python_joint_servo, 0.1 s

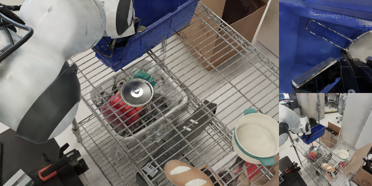R joints 14 65 22 -74 -37 140 121, 663 390 23, 16 2 -99, 93 34 16, 3. Camera 301 -232 892, 29 45 -85, 84 -54 0
arm.servo_j([0.250, 1.126, 0.391, -1.300, -0.647, 2.447, 2.106])
arm.gripper.move(0.003)

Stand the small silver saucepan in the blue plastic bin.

arm.servo_j([0.248, 1.120, 0.392, -1.306, -0.646, 2.444, 2.105])
arm.gripper.move(0.000)
